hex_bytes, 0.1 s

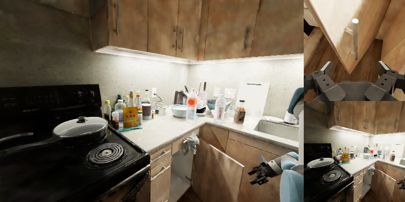R 686 674 709, -53 78 33, 53 1 84, 85. Camera 409, 0 20 98, 100 -2 0

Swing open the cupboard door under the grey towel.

800800800800800800001
